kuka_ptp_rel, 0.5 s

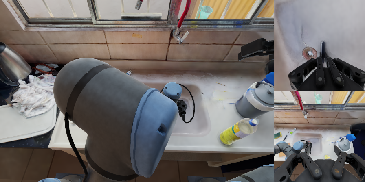R joints -72 -54 -113 -76 83 14, 377 -331 521, 47 2 -88, 3 -100 -1, 88. L joints -123 -127 -114 -29 90 59, 384 -128 14, 0 0 -100, -100 5 0, 13. Camera 44 16 846, 53 1 -85, 2 -100 0

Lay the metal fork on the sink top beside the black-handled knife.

L: PTP_REL {A1 -0.97, A2 9.04, A3 -0.10, A4 -8.95, A5 0.02, A6 -1.01}
L: GRIP(0.0)
